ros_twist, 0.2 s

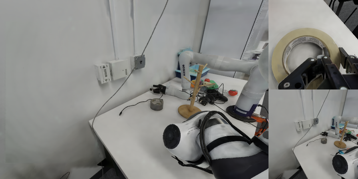R 420 57 24, -35 -62 -70, -88 47 3, 24. Camera 433 477 534, 70 -54 -46, -63 -77 -5

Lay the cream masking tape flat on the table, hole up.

twist: {linear: {x: 0.001, y: -0.002, z: 0.000}, angular: {x: 0.00, y: 0.00, z: 0.00}}
gripper: {position: 0.000}
